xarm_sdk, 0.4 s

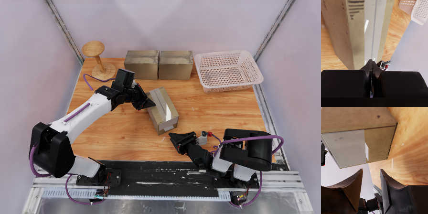R 183 -29 67, 83 47 -28, -23 -17 -96, 36. L 302 68 181, 41 -56 -72, 34 -64 69, 0. Camera -117 14 859, 51 2 -86, 2 -100 -2
right.set_servo_cartesian([183.4, -28.6, 67.0, -106.4, -1.8, -60.0])
right.set_gripper_position(357)
left.set_servo_cartesian([301.8, 68.4, 181.3, 136.2, -4.5, 31.9])
left.set_gripper_position(0)

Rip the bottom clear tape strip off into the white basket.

right.set_servo_cartesian([186.9, -22.4, 70.9, -104.9, 0.1, -61.0])
right.set_gripper_position(352)
left.set_servo_cartesian([305.9, 67.5, 172.5, 138.4, -3.9, 32.6])
